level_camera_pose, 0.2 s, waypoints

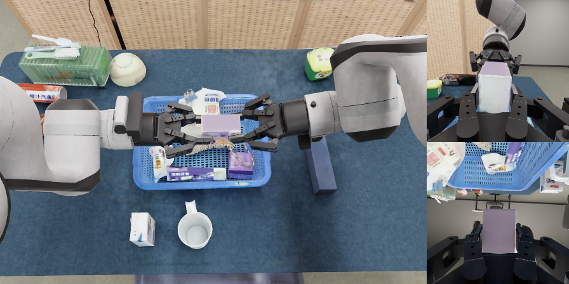R 49 616 328, -96 28 -4, 5 4 -100, 40. L -19 618 326, 100 6 3, 3 -1 -100, 39. Camera 846, 0 90 43, 100 0 0
R512654332404528496505504400040 L495654331600506503503499400039

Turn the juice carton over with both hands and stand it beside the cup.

R513655332404529499502504400000 L495655331600506503503499400000
